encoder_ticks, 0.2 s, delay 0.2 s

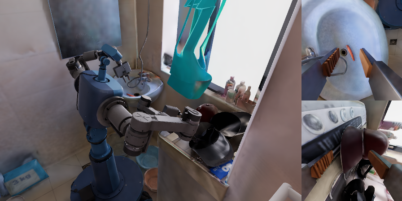R joints -3 71 -116 5 118 2, 412 -272 880, 84 -37 -40, 42 -2 91, 60. L joints -33 16 -110 -99 85 57, 401 410 880, 25 -18 -95, -96 7 -27, 33. Camera -282 -866 1640, 49 66 -56, 80 -60 0
2013,2859,725,2109,3396,2067,60,1672,2235,794,924,3011,2699,33

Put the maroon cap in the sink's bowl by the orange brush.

2046,2851,777,2137,3338,2064,60,1672,2235,794,924,3011,2699,33
